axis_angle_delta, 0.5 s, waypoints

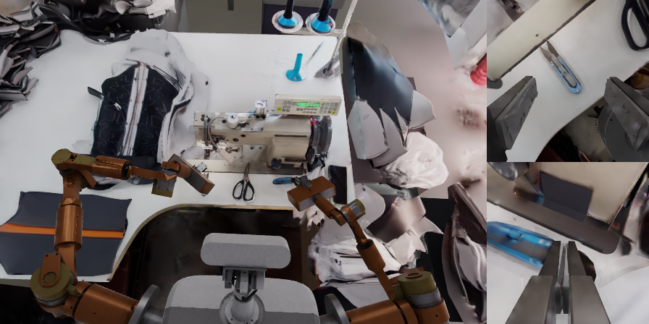R 486 -204 31, 71 37 -60, 47 -88 0, 0. L 435 166 121, 26 -19 -95, -61 -79 0, 46. Camera -5 9 1235, 42 0 -91, 5 -100 2

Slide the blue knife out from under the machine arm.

right position: -1.9 1.4 -0.1; rotation: -0.02 -0.07 1.00 2.4
left position: -0.3 0.2 -0.5; rotation: 0.25 0.89 -0.38 0.2; gripper: 4.6
